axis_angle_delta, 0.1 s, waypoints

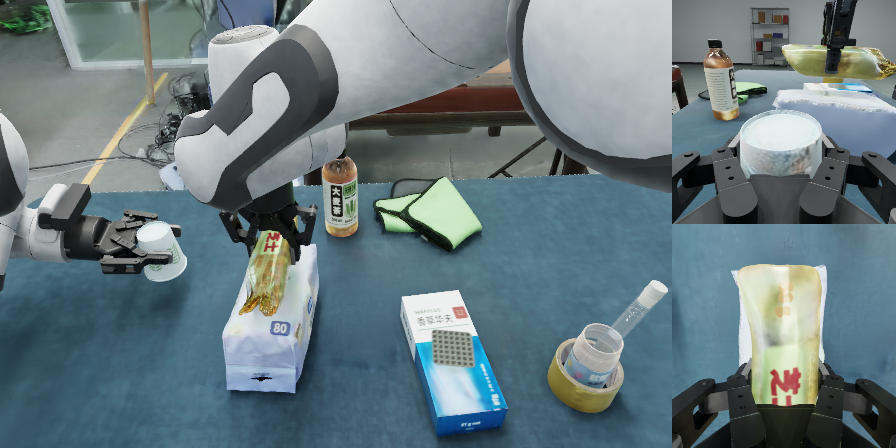R 496 96 162, 2 1 -100, -13 -99 -1, 48. L 583 285 115, -1 -99 -17, -100 1 1, 58. Camera -41 11 676, 76 -1 -65, -5 -100 -3

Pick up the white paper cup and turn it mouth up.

right position: 0.2 0.3 -2.1; rotation: -0.34 0.93 -0.14 1.4; gripper: 4.8
left position: 0.0 0.0 -0.1; rotation: -0.42 -0.84 -0.35 0.6; gripper: 5.7
